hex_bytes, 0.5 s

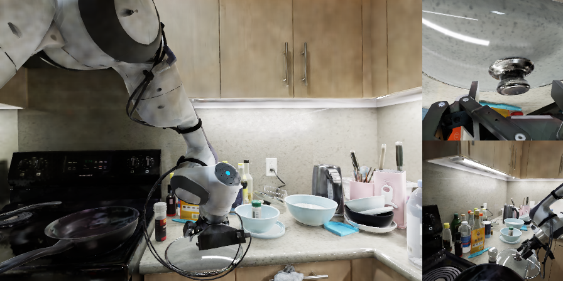R -36 342 715, -22 75 62, -95 -2 -32, 87. Camera 387, 0 1 100, 100 2 0

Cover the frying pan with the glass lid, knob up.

7FD8018087EC80C8089EB
